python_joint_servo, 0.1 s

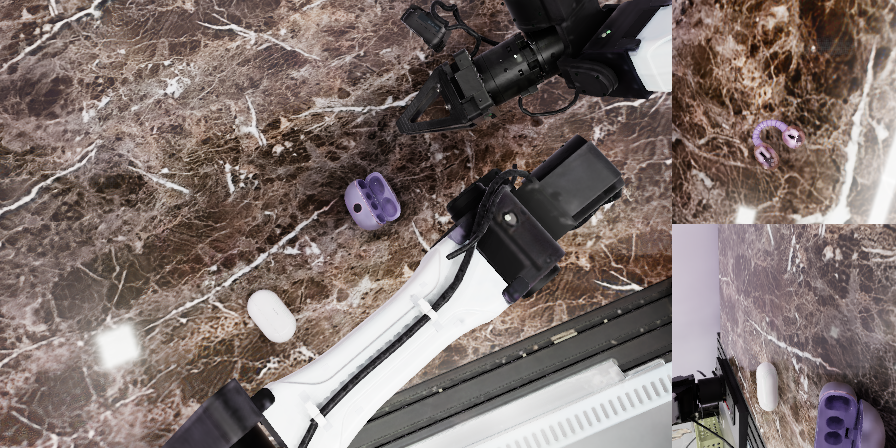R joints 32 110 58 7 -55 45, 315 -76 98, -1 91 -41, 10 -41 -91, 24. L joints -73 140 126 -56 -5 4, 182 -129 72, 18 -30 -94, -96 -27 -10, 45. Camera 124 88 753, 17 -7 -98, -38 -93 0
right.servo_j([0.562, 1.924, 1.006, 0.124, -0.952, 0.787])
right.gripper.move(0.024)
left.servo_j([-1.270, 2.445, 2.205, -0.977, -0.083, 0.072])
left.gripper.move(0.045)

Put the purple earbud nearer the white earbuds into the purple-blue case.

right.servo_j([0.562, 1.924, 1.006, 0.124, -0.949, 0.788])
left.servo_j([-1.277, 2.440, 2.181, -0.928, -0.115, 0.009])
left.gripper.move(0.044)
